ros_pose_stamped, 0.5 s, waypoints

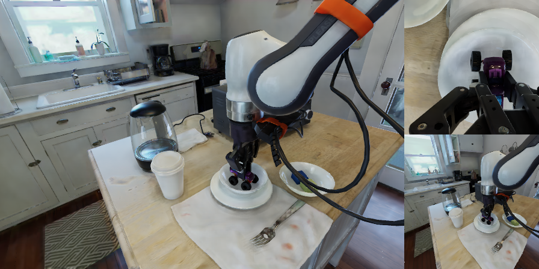R 578 136 56, -3 0 -100, -15 99 0, 25. Camera 297 481 413, 71 -53 -47, -62 -78 -7
pose: {position: {x: 0.5775, y: 0.1364, z: 0.0561}, orientation: {x: 0.075, y: -0.997, z: -0.001, w: 0.014}}
gripper: {position: 0.0250}

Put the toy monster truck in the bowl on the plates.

pose: {position: {x: 0.5837, y: 0.1361, z: 0.0586}, orientation: {x: 0.075, y: -0.997, z: 0.000, w: 0.001}}
gripper: {position: 0.0428}
